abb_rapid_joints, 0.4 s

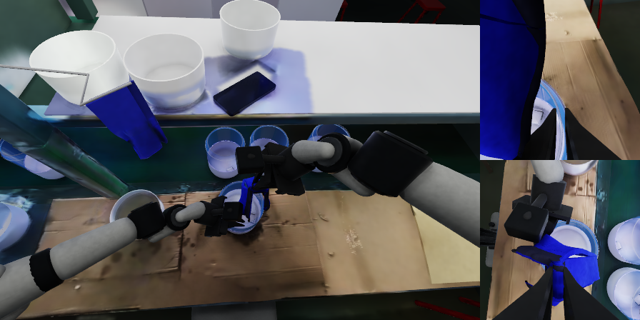R joints -85 68 -58 -129 47 41 -64, 338 -43 379, -5 50 -86, 99 10 0, 9. L joints -51 68 -71 -132 33 8 -41, 291 -12 207, -14 -81 -57, -99 17 -1, 8. Camera 183 22 778, 48 -6 -87, -4 -100 5
T_ROB_R: MoveAbsJ [-84.8,68.3,-58.3,-129.4,46.8,40.6,-63.7], vmax, fine, tool0;
T_ROB_R: g_MoveTo 8.6;
T_ROB_L: MoveAbsJ [-51.4,68.2,-70.9,-131.5,33.3,7.8,-41.2], vmax, fine, tool0;
T_ROB_L: g_MoveTo 7.6;

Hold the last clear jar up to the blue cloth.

T_ROB_R: MoveAbsJ [-85.5,65.5,-57.9,-128.7,48.0,43.3,-61.7], vmax, fine, tool0;
T_ROB_R: g_MoveTo 0.0;
T_ROB_L: MoveAbsJ [-53.1,67.2,-72.9,-129.9,33.8,7.0,-40.6], vmax, fine, tool0;
T_ROB_L: g_MoveTo 0.0;
